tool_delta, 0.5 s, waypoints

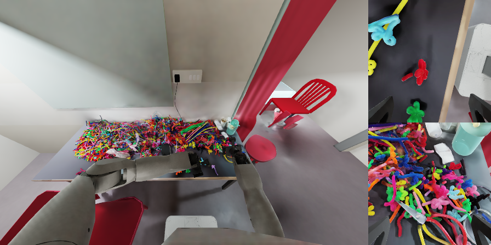R 358 745 428, 9 63 77, 99 -14 0, 89. L 94 816 277, 22 97 4, 18 0 -98, 80. Base. Camera 899, 0 73 69, 100 1 0

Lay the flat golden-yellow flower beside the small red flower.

R471438506518491494461 L395471437507498475510 B500500500
